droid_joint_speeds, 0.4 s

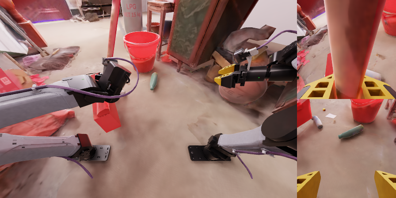R joints -35 79 82 -84 -61 -79, 274 -324 295, 56 68 -47, 77 -64 -2, 70. L joints -50 66 54 -32 -70 -20, 286 210 272, 88 41 -24, 31 -87 -38, 23. Camera -77 9 549, 63 -1 -78, 0 -100 1

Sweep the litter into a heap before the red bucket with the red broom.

[0.00, 0.00, 0.00, 0.00, 0.00, 0.00, 0.25, 0.01, 0.03, 0.03, -0.10, -0.03, -0.12, 1.00]
